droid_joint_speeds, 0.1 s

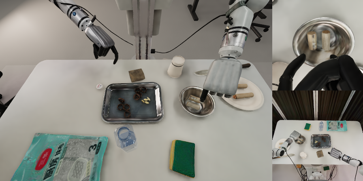R joints 59 -73 -24 -103 -82 58 -45, 316 -174 98, -12 -1 -99, 33 94 -5, 84, tips -42 75 135, -52 145 140, -39 71 78, -49 76 61, -64 78 50. L joints -60 -77 5 -80 45 38 31, 486 234 89, -12 -23 -97, 90 -43 -1, 43, tips 23 90 126, 42 128 144, 33 73 79, 47 77 69, 61 81 58. Camera 719 7 469, -53 -6 -84, -5 100 -4

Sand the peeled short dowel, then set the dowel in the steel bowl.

[0.00, 0.00, 0.00, 0.00, 0.00, 0.00, 0.00, 0.12, 0.000, 0.000, 0.000, 0.000, 0.000, 0.000, 0.000, 0.000, 0.000, 0.000, 0.000, 0.000, 0.000, 0.000, 0.000, -0.10, 0.28, 0.00, -0.27, -0.08, -0.04, 0.00, 0.43, 0.006, -0.012, 0.013, -0.001, 0.020, 0.002, 0.000, 0.000, 0.000, 0.000, 0.000, 0.000, 0.000, 0.000, 0.000]
